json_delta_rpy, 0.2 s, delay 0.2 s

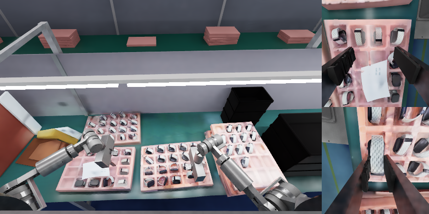R 418 -192 151, 1 0 -100, 99 10 1, 19. L 480 298 186, 1 -21 -98, -100 -1 0, 59. Base. Camera 60 2 1116, 69 0 -73, 0 -100 0

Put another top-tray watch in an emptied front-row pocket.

{"right": {"position": {"x": 0.1, "y": 0.7, "z": -1.2}, "grip": 0.14}}
